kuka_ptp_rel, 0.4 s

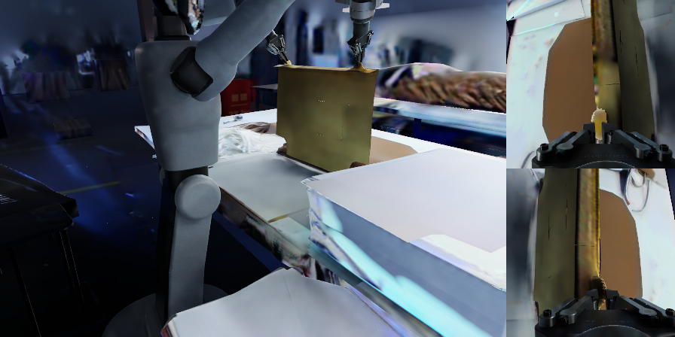R joints -100 -54 82 78 57 -15 -58, 616 -111 451, 40 41 -82, 88 7 47, 9. L joints 87 37 -69 -82 -50 14 66, 575 291 448, 46 -33 -83, -89 -9 -46, 9. Camera -261 -1042 515, 41 84 -34, 89 -45 -2

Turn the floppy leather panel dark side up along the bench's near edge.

R: PTP_REL {A1 -0.10, A2 0.00, A3 -0.06, A4 -0.05, A5 -0.05, A6 -0.01, A7 0.07}
R: GRIP(0.0)
L: PTP_REL {A1 0.00, A2 0.05, A3 0.01, A4 0.10, A5 -0.02, A6 -0.05, A7 0.06}
L: GRIP(0.0)
